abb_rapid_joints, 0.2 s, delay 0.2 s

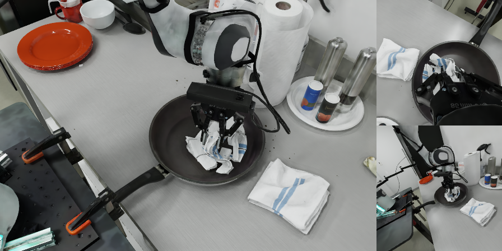R joints -18 44 9 -112 -30 133 -14, 492 -113 89, -34 -19 -92, -49 87 0, 33. Camera 123 -436 750, 42 47 -78, 75 -67 0
MoveAbsJ [-18.0,43.8,9.0,-112.3,-30.4,133.3,-14.3], vmax, fine, tool0;
g_MoveTo 32.9;

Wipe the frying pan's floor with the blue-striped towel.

MoveAbsJ [-18.5,44.3,8.6,-110.7,-30.2,131.3,-15.8], vmax, fine, tool0;
g_MoveTo 0.0;
